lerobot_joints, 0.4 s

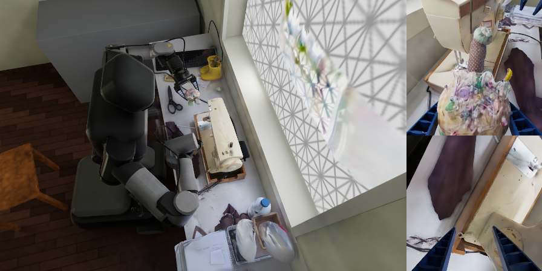R joints -73 -63 78 -140 122 -67 60, 269 -60 206, 18 29 -94, 73 60 33, 52. L joints 23 47 18 -100 -61 -69 2, 268 296 194, 47 -76 -44, -85 -52 0, 76. Camera 274 -573 1381, 3 46 -89, 100 -7 0
{"right_j1.pos": -73.5, "right_j2.pos": -63.2, "right_j3.pos": 78.0, "right_j4.pos": -140.0, "right_j5.pos": 122.2, "right_j6.pos": -66.9, "right_j7.pos": 59.7, "right_grip.pos": 51, "left_j1.pos": 23.3, "left_j2.pos": 47.2, "left_j3.pos": 17.6, "left_j4.pos": -99.9, "left_j5.pos": -61.2, "left_j6.pos": -69.3, "left_j7.pos": 1.6, "left_grip.pos": 75}

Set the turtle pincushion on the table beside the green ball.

{"right_j1.pos": -72.6, "right_j2.pos": -65.5, "right_j3.pos": 86.5, "right_j4.pos": -141.0, "right_j5.pos": 137.2, "right_j6.pos": -67.1, "right_j7.pos": 27.6, "right_grip.pos": 45, "left_j1.pos": 16.6, "left_j2.pos": 41.7, "left_j3.pos": 14.3, "left_j4.pos": -90.6, "left_j5.pos": -66.9, "left_j6.pos": -51.3, "left_j7.pos": -4.4, "left_grip.pos": 55}
